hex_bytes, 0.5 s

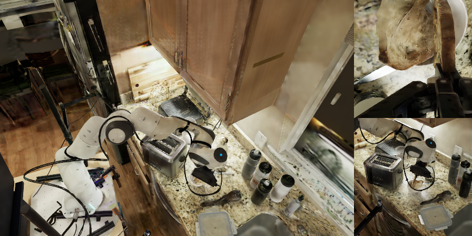R 140 1215 701, -18 93 32, -87 -30 40, 6. Camera 1340, 0 74 67, 100 0 0

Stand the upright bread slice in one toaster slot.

72BADA44A99678EC32EC9
